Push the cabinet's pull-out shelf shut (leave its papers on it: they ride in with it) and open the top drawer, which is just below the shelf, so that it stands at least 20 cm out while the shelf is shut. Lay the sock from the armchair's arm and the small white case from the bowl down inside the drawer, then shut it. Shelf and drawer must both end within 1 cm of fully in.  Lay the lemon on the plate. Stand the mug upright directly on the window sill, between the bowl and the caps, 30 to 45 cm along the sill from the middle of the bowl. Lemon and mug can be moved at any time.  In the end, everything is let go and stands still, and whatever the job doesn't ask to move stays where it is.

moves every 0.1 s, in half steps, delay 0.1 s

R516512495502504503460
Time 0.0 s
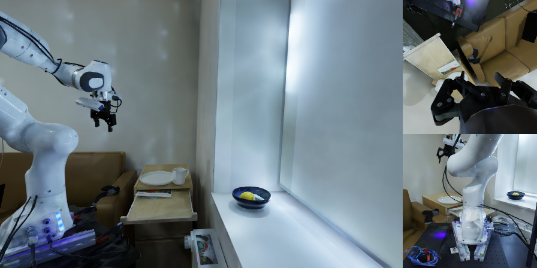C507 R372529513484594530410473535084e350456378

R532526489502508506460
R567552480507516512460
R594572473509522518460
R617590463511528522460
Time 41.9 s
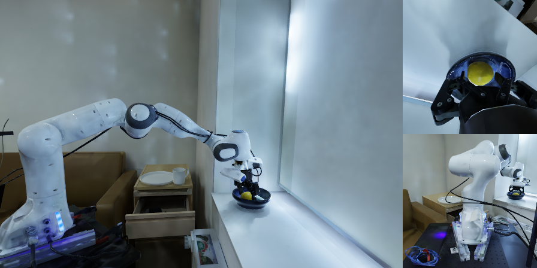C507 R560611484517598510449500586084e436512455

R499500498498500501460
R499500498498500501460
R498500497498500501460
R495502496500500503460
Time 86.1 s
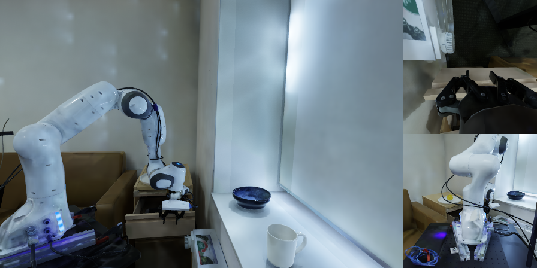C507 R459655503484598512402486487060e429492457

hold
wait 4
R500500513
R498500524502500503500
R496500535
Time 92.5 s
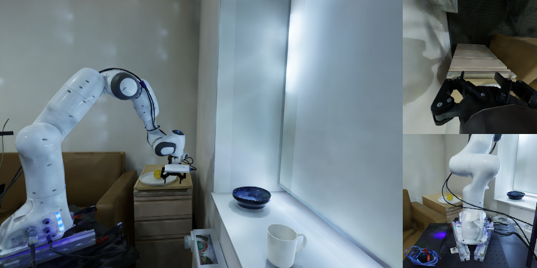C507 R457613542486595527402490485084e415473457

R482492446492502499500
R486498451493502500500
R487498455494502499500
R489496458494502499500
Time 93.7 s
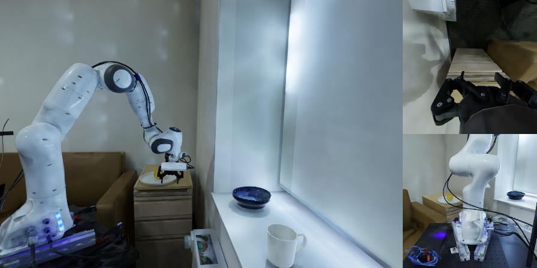C507 R455611534486596524402489486084e412468454

R504504505
R504504505
R504504505
R502506503
R501506504
R501506504
R501504504
R501502504
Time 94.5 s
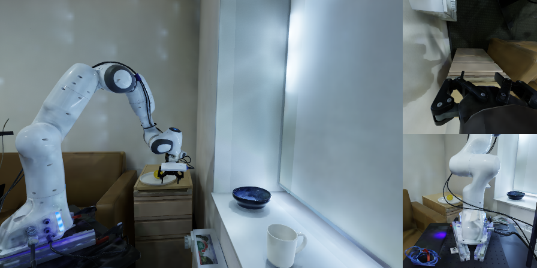C507 R455612534487596524401490487084e412468454

R504500505
R504498505
R502498503
hold
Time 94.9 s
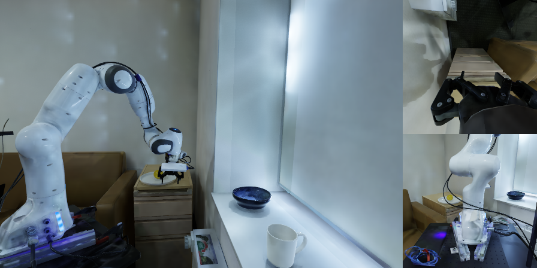C507 R455612535487596525401490487084e412468454

hold
hold
hold
hold
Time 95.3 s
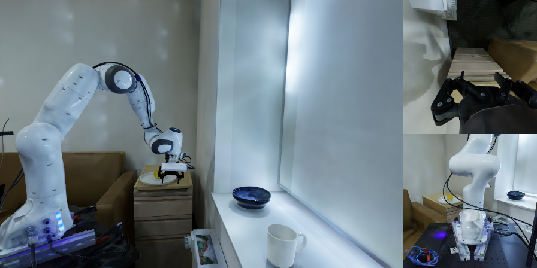C507 R455612535487596525401490487084e412468454

hold
hold
hold
hold
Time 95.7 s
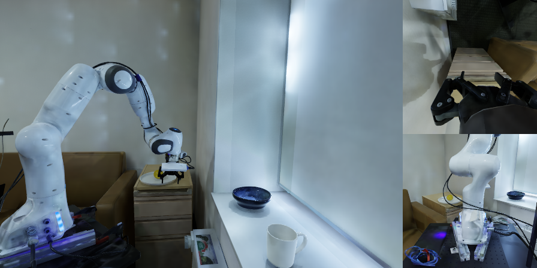C507 R455612535487596525401490486084e412468454

hold
hold
hold
hold
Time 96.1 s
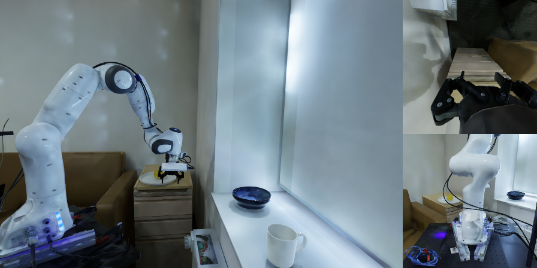C507 R455612535487596525401490486084e412468454

done
